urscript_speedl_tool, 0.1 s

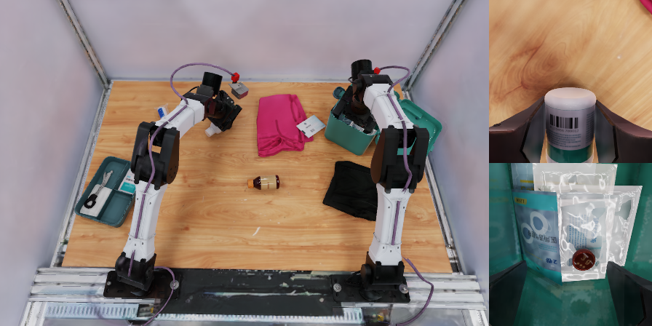R 344 905 667, 22 92 33, 81 2 -59, 82. L -76 958 725, 42 78 47, 67 9 -74, 44. Camera 979, -1 87 50, 100 1 0

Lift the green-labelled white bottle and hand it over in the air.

speedl(in_tool([0.003, 0.002, -0.001, 0.00, 0.00, 0.00]), a=5) # right
rq_move(12) # right
speedl(in_tool([0.000, 0.000, 0.000, 0.00, 0.00, 0.00]), a=5) # left
rq_move(255) # left
